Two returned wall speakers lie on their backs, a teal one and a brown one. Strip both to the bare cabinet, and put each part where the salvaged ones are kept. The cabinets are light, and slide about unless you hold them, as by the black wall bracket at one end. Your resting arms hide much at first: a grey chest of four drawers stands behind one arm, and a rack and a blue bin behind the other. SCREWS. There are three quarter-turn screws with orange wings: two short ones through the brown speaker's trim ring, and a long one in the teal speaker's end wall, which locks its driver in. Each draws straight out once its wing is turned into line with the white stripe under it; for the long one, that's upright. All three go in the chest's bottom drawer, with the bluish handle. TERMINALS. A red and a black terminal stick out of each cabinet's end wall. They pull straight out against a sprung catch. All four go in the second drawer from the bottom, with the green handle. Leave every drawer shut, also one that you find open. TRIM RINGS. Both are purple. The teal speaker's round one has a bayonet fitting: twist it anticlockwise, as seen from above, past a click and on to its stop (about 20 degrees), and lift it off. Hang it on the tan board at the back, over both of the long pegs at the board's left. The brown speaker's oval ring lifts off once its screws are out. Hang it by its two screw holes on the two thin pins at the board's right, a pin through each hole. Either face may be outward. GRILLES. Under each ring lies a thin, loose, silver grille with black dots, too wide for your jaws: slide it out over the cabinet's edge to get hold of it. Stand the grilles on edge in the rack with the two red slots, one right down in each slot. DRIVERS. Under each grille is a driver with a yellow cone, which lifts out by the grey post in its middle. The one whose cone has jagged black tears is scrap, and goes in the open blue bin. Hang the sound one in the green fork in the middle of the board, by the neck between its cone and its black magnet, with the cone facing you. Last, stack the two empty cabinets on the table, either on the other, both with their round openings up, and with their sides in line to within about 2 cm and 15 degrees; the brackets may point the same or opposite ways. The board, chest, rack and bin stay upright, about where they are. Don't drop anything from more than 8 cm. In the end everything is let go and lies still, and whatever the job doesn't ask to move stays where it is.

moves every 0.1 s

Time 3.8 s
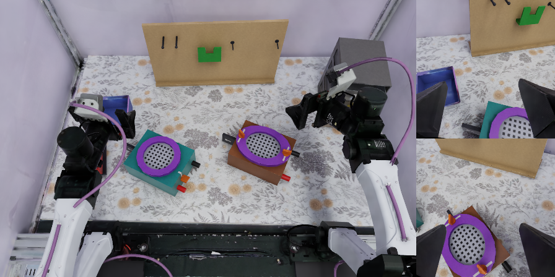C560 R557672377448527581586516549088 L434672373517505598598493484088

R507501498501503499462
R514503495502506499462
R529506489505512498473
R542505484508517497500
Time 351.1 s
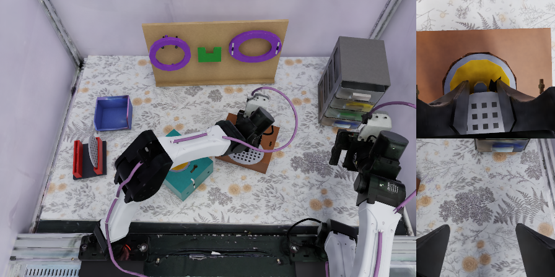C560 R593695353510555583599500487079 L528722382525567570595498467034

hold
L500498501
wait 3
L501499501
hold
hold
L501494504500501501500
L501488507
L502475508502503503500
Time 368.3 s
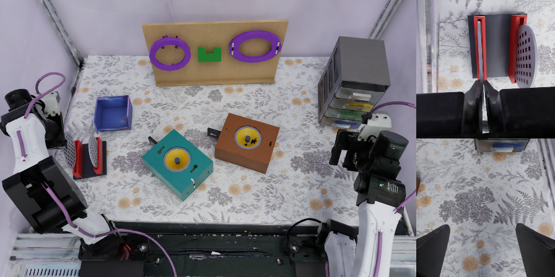C560 R593695353510555583599500487079 L383712364493590542598499519003

L499510502
L499509503
L499506503
L499503503
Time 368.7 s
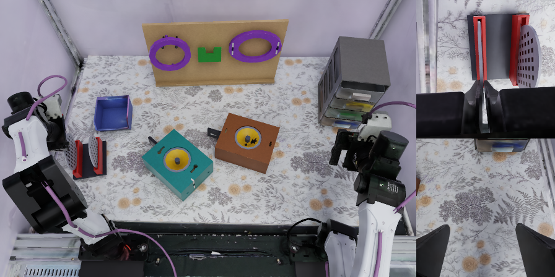C560 R593695353510555583599500487079 L383714364493590542598499519003

L499502502
L499501502
L499501502
L499501502
L499501502
L499501502
L499501502
L499501502
L499501502
hold
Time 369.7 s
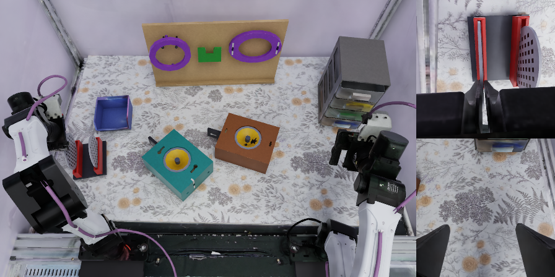C560 R593695353510555583599500487079 L383714365493590543598499519003

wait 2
L500506501
L500511500
L500515500
L500518499
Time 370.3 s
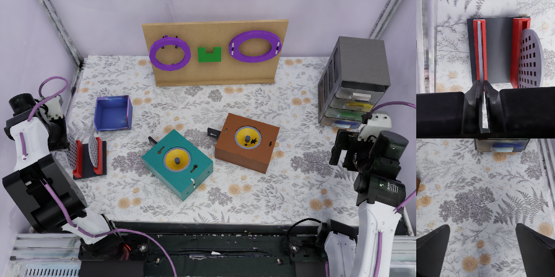C560 R593695353510555583599500487079 L383717365493590543598498518003

L500514499
L500508498
L500504498499500501523
L500502498499500501523
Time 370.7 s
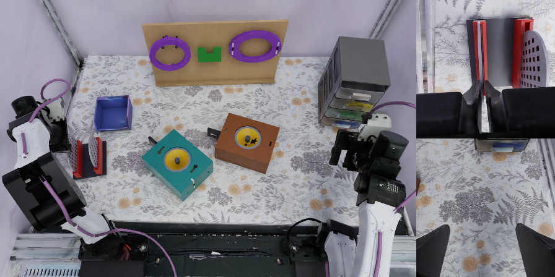C560 R593695353510555583599500487079 L383719366493590544598499518014

L500502497499500501521
L502503495
L503503495
L502502496
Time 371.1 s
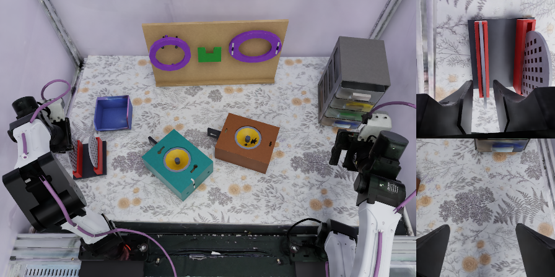C560 R593695353510555583599500487079 L383719366492590543598499518025

L502500497
L503490495498499499500
L505480492497499498500
L506464494497499498500
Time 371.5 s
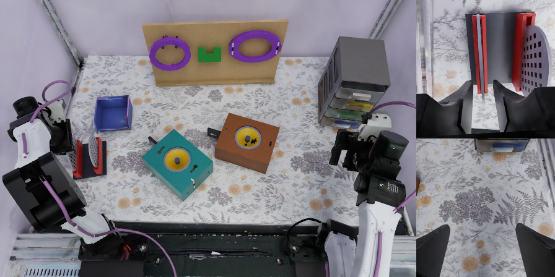C560 R593695353510555583599500487079 L384719364494591540598499518025

L505449500
L513451510502500501514
L524462515502500500514
L546477523500502499511
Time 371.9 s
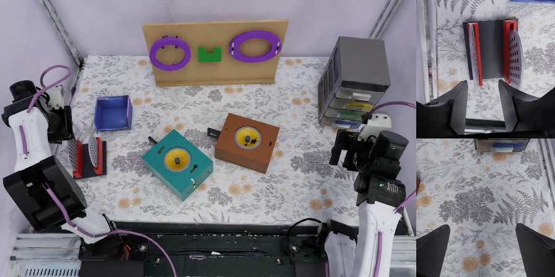C560 R593695353510555583599500487079 L388707369494591542599500515038

L559483532500503499500
L569484541500504499500
L572488546500504499500
L572492547498503499500
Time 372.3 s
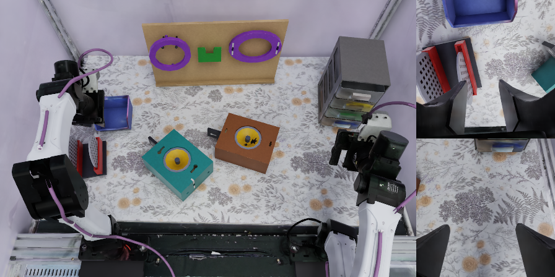C560 R593695353510555583599500487079 L411703382499590543600500501039

L572494545498502499500
L573494538499502499500
L574494532500502499500
L575495521500502499500
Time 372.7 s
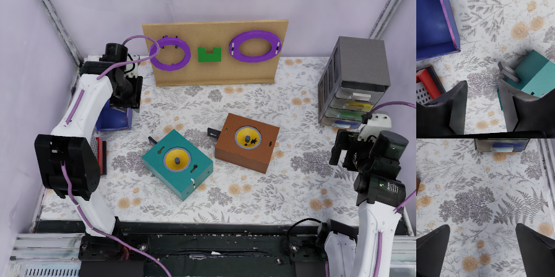C560 R593695353510555583599500487079 L437703394504591542600500490039

L577496515500502499500
L579499505501501499500
L581500498501501499500
L582502489501501499500
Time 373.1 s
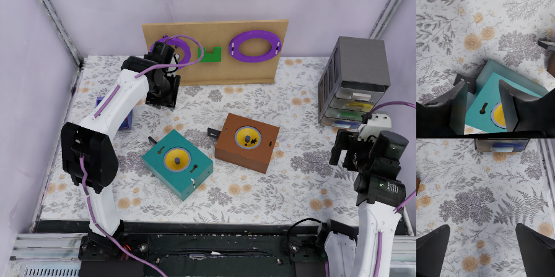C560 R593695353510555583599500487079 L465703395509590542598499480039

L583502486502501499500
L582504482502501499500
L582504480502501499500
L581505481502501499500
